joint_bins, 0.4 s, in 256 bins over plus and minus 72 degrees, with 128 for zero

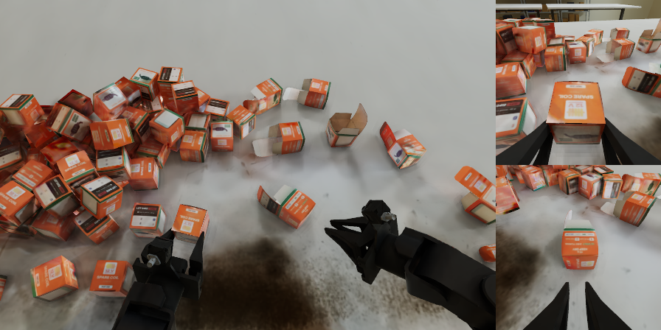R joints -31 22 38 -66 -31 26 21, 550 -92 63, 59 64 -50, 74 -68 1, 16. L joints 13 -13 -17 75 16 -3 -10, 546 166 58, 93 -26 -27, -27 -96 1, 47. Camera 361 88 579, 53 -5 -84, -4 -100 4

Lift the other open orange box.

126 127 129 131 128 129 127 148 128 129 128 124 127 127 132 104
